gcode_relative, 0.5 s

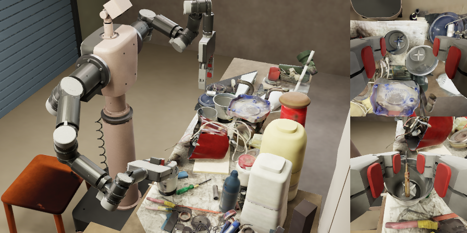R 388 -277 139, 5 86 -51, 100 -6 0, 37. L 390 278 254, -1 6 -100, 6 100 6, 100. Camera 883 -1532 1310, -29 77 -56, 94 35 0

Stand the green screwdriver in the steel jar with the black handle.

T1 G91 G1 X3.2 Y4.9 Z22.4 A-7.1 B1.2 C-2.4 S64.9
T2 G91 G1 X0.0 Y0.0 Z0.0 A0.0 B0.0 C0.0 S100.2
